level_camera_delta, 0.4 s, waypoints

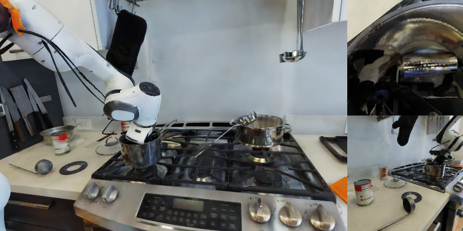R -180 361 806, -29 83 48, 86 1 51, 81. Camera 426, -2 25 97, 100 9 0

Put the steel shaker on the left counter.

R501504504500499499499
